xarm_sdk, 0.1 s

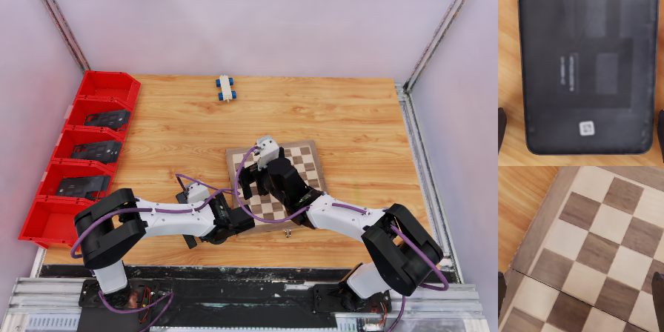R 317 -45 104, 74 51 -45, 55 -84 -4, 92. L 190 92 18, 53 33 -78, 53 -85 0, 91. Camera -157 -26 992, 49 0 -87, 2 -100 1
right.set_servo_cartesian([317.0, -44.8, 103.8, -174.7, -63.4, 28.5])
right.set_gripper_position(846)
left.set_servo_cartesian([190.0, 92.4, 17.9, 179.9, -38.8, 32.2])
left.set_gripper_position(842)

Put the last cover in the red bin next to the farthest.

right.set_gripper_position(849)
left.set_servo_cartesian([186.5, 87.8, 8.2, 181.2, -37.0, 31.5])
left.set_gripper_position(850)
